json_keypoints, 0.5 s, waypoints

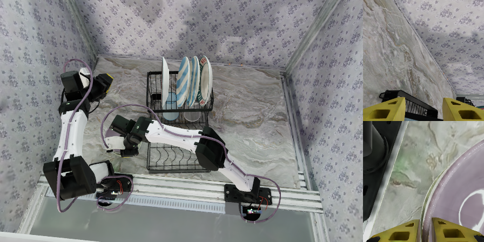R 108 244 93, -12 47 -87, 95 31 4, 7. L 351 323 257, 86 -30 -40, 23 -48 85, 27. Camera -195 -22 947, 49 3 -87, 9 -100 1
{"right": {"points": [123.1, 187.8, 198.1, 95.4, 240.2, 92.8, 121.5, 248.8, 93.8]}, "left": {"points": [247.8, 359.6, 305.4, 356.8, 312.0, 277.1, 346.1, 334.5, 237.0]}}

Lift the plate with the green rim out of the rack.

{"right": {"points": [123.7, 182.4, 198.2, 90.3, 233.4, 92.9, 128.7, 245.7, 94.4]}, "left": {"points": [247.7, 359.4, 305.3, 356.9, 311.8, 277.4, 345.9, 334.6, 236.7]}}
